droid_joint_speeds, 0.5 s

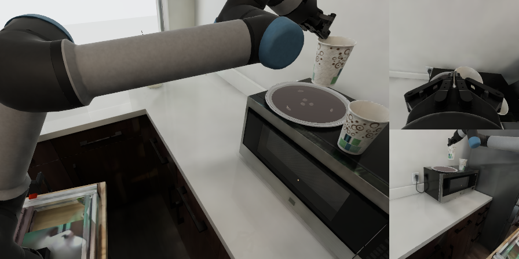R joints -179 -57 53 -144 -87 -12, 882 164 537, 84 7 -54, 18 -97 15, 5. Camera 386 -333 705, 22 75 -62, 96 -29 0

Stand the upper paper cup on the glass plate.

[0.17, 0.12, 0.10, -0.21, -0.14, 0.09, 0.95]
